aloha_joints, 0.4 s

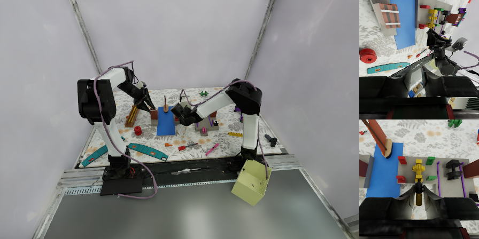R joints 58 106 56 0 50 36, 309 -21 63, 87 -4 -49, 0 -100 8, 23. L joints -5 92 79 -66 38 -14, 276 174 185, 10 -62 -78, 6 -78 63, 30. Camera -381 67 707, 73 -6 -69, -8 -100 0
[-0.080, 1.603, 1.373, -1.154, 0.658, -0.237, 0.35, 1.011, 1.845, 0.978, 0.009, 0.872, 0.631, 0.27]

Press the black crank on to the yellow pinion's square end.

[-0.080, 1.603, 1.373, -1.154, 0.658, -0.237, 0.36, 0.992, 1.846, 0.979, 0.047, 0.883, 0.631, 0.00]
